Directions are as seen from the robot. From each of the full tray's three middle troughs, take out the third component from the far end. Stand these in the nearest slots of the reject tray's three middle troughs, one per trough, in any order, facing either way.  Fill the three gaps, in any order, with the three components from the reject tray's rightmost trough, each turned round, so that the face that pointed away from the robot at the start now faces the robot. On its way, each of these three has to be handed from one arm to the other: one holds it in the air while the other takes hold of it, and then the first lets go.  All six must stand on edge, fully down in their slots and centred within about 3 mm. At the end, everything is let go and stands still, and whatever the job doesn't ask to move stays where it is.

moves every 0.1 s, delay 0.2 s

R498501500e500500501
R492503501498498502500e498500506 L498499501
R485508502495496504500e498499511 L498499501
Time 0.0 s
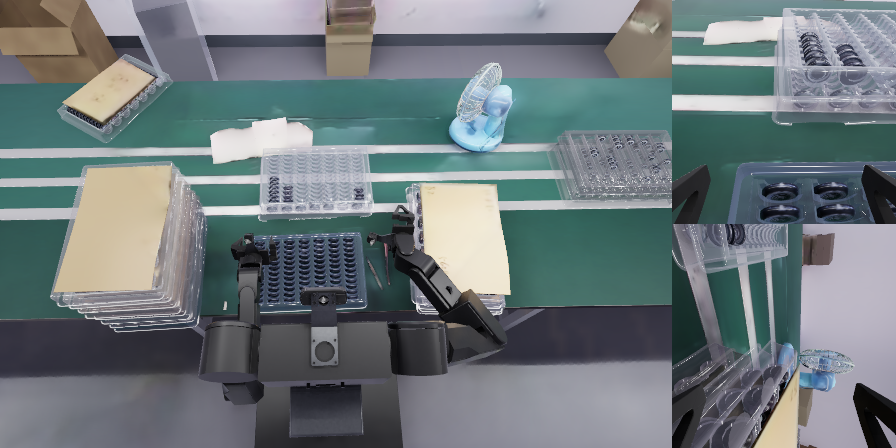C564 R555788396502536593501407536099e613783304 L436818392498538592600498503099e430813271

R478511505492495506500e497497518 L498499500
R473516505489494506500e495496523
R470519505487493506500e495494526
R467521504485492507500e494492529
R464521502484492507500e493490532
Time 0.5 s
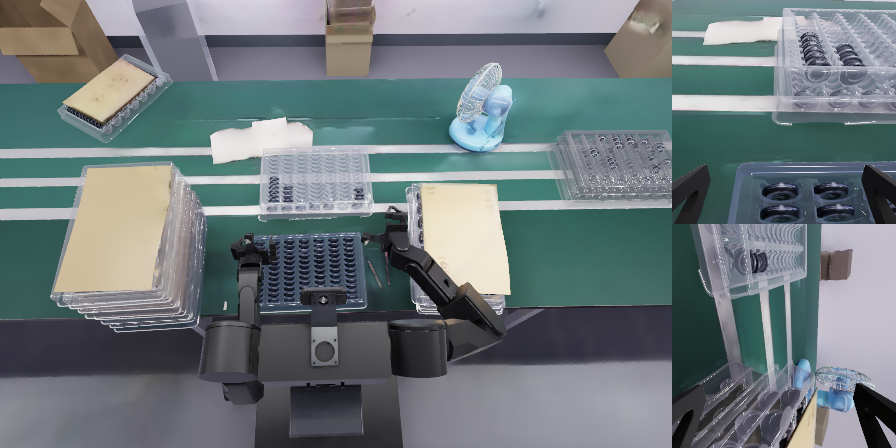C564 R546794397491549587504413549099e612780311 L436818392498538592600498503099e430813271

R464520500483492506500e492488534
R465520497481492505500e491485535
R468518496480492504500e491482536
R470517495480492503500e491480535
R475515494480494502500e490477535
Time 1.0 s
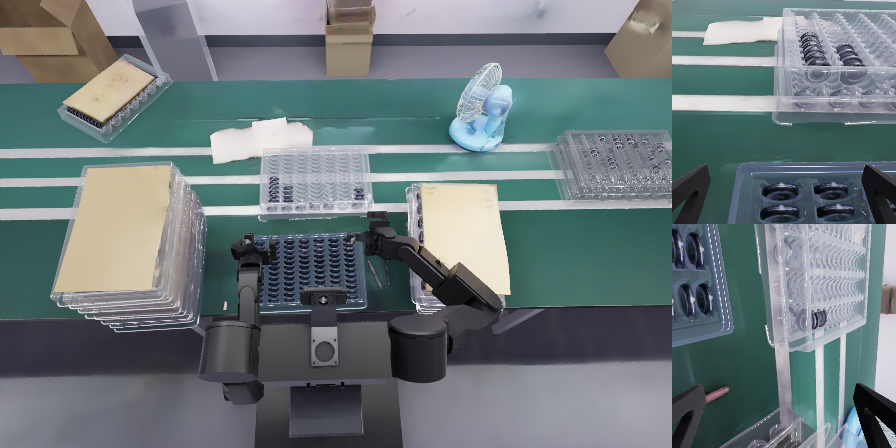C564 R529804394474572564502434575099e609773326 L436818392498538592600498503099e430813271

R480512493480495500500e490475533
R485509493481495499500e490473532
R488505495482496499500e490472529
R493503495482498498500e490472527
R495501496483499497500e490472525
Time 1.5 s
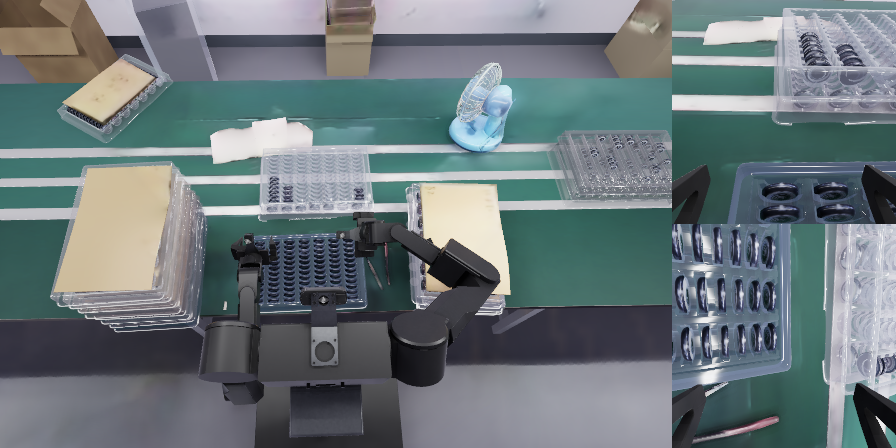C564 R520809389468589532495465593099e606760341 L436818392498538592600498503099e430813271

R498499498485500497500e490473522
R500497499487501497500e491474519
R501496500488501497500e492476516
R501494501490501498500e492479513
R500494502492501498500e493484511
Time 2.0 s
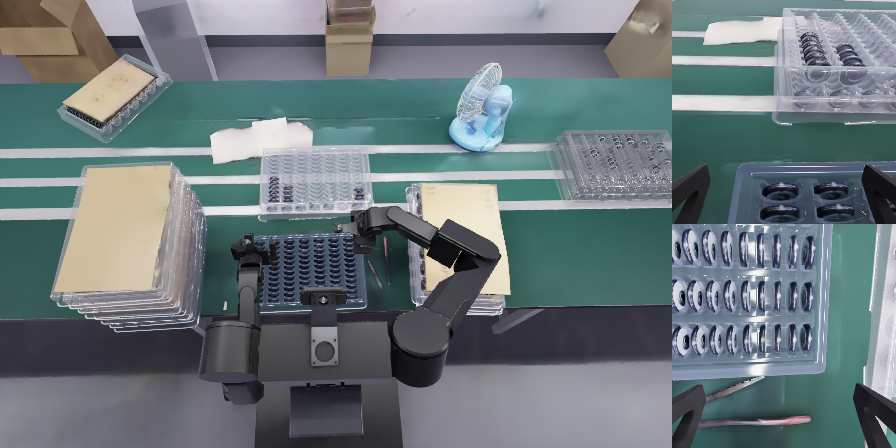C564 R521808386473596507494491599099e602748350 L436818392498538592600498503099e430813271

R500496501494501499500e494488508
R497498501496501500500e495492506
R496498500e496496504
R495498500
R494498499
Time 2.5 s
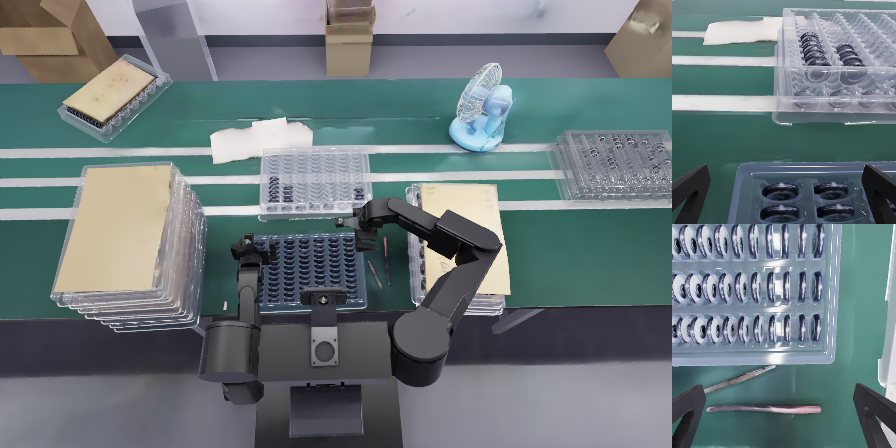C564 R522807387475597500496499600099e601742353 L436818392498538592600498503099e430813271

R495498499
R494498499
R497499500
hold
hold
hold
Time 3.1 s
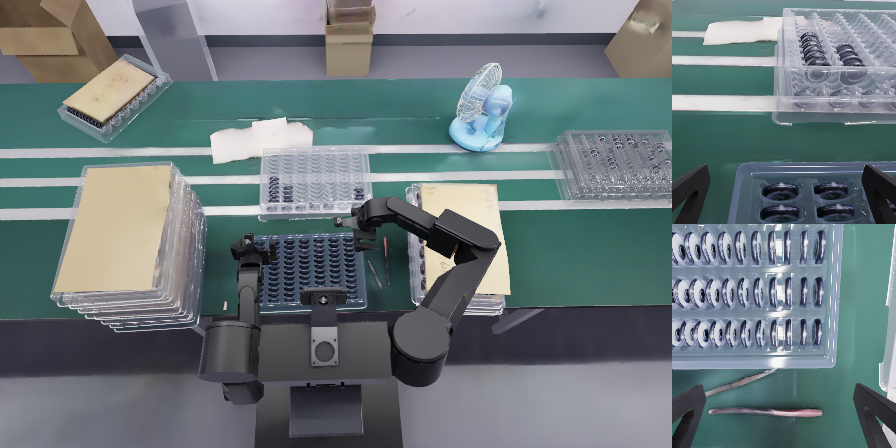C564 R521806386475597499495500600099e600742354 L436818392498538592600498503099e430813271

R491502500500500500460
R482504500500500500460
R469508499500499500460
R464512498500499500460
R478510497500499500467
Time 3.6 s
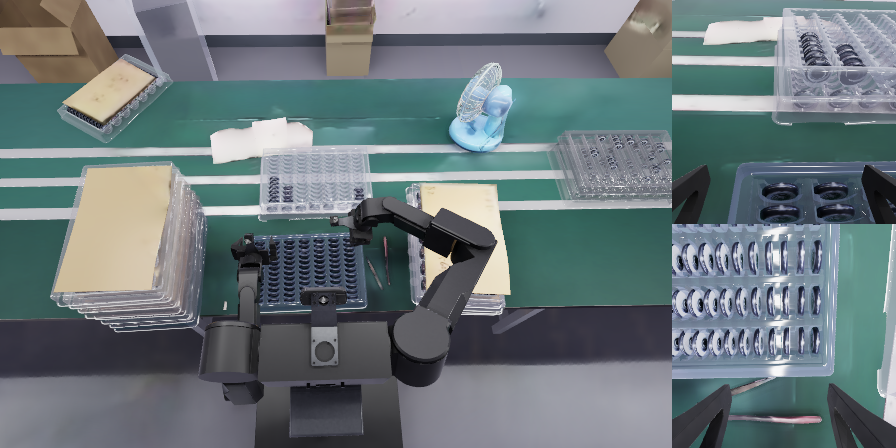C564 R515807387474597500496499600049e596743356 L436818392498538592600498503099e430813271

R482514497500499499484
R478517500
R478518500
R470519497
R476521501503499498500
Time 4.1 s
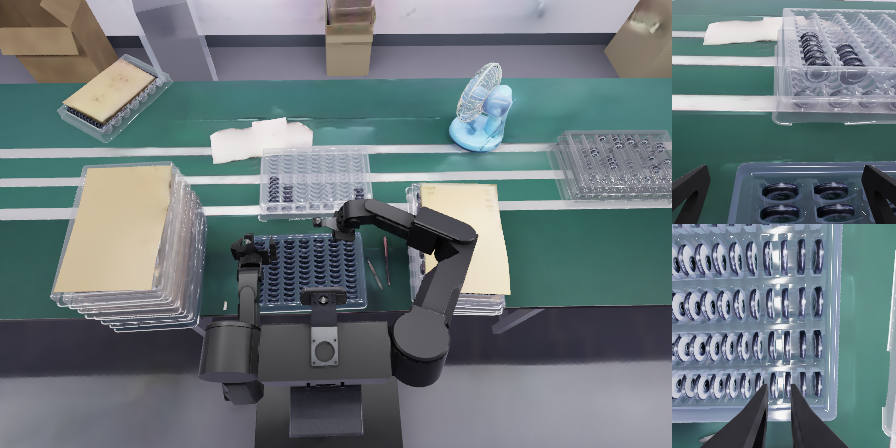C564 R500811385472596496496502600015e586747360 L436818392498538592600498503099e430813271

R484521503502500497500
R490521502
R494521503503500498500
R497521502503500498500
R498517500
